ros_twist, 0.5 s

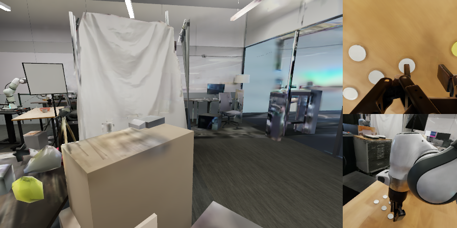R 578 218 45, 0 1 -100, -88 48 0, 41. Camera 2899 -3476 615, 7 98 -20, 100 -7 0

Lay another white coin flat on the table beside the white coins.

twist: {linear: {x: -0.079, y: 0.004, z: -0.077}, angular: {x: 0.00, y: 0.01, z: -0.01}}
gripper: {position: 0.046}
